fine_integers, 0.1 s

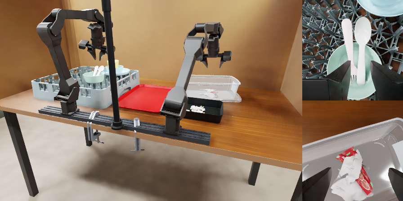R 531 -362 183, 47 -10 -88, -8 -99 7, 67. L 285 265 229, 33 29 -90, 30 -93 -20, 23. Camera -638 -388 404, 88 31 -37, 34 -94 0
53112,-36186,18273,29621,-945,7461,6677,28533,26457,22929,-28107,-3803,-5444,2338

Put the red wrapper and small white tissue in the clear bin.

53004,-36127,18091,29669,-940,7270,6784,28538,26449,22948,-28108,-3800,-5446,2423
